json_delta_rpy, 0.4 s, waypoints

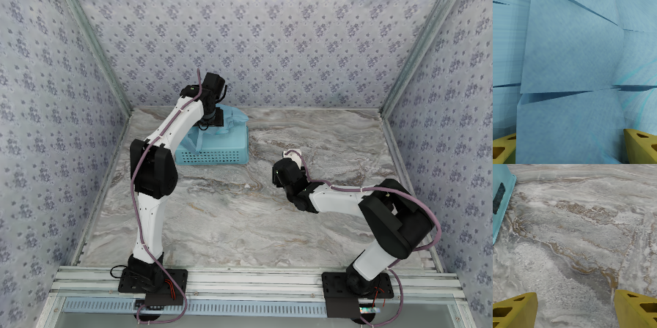R 357 -112 96, 83 3 -56, 4 -100 0, 55. L 514 177 169, 49 15 -86, 12 -99 -11, 59. Camera -180 8 902, 57 2 -82, 2 -100 -1

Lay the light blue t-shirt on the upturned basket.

{"right": {"position": {"x": 0.0, "y": -0.1, "z": 0.0}, "rotation": {"roll": 0.1, "pitch": -0.1, "yaw": 0.0}, "grip": 0.60}, "left": {"position": {"x": -0.9, "y": 0.0, "z": -8.6}, "rotation": {"roll": -0.1, "pitch": 0.3, "yaw": 0.1}, "grip": 0.22}}
